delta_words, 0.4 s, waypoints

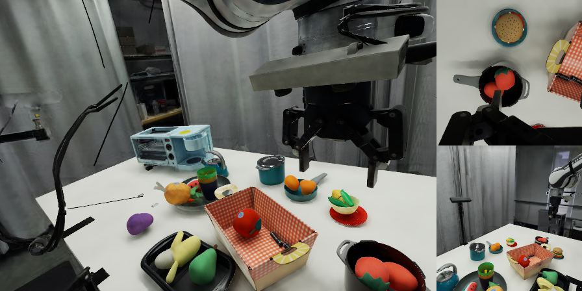R 147 172 287, 0 100 0, -69 0 72, 88. Camera 464, -5 31 95, 99 16 0

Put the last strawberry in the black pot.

done
